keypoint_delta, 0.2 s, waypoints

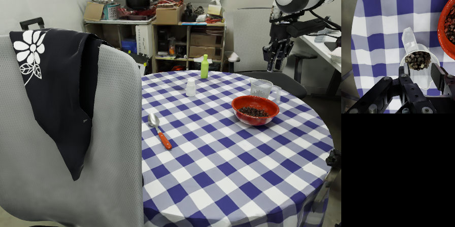R 384 301 804, 5 100 4, -89 6 -46, 36. Camera 462, -1 53 85, 100 1 0

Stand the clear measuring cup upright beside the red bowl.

R512519529490506490480497490
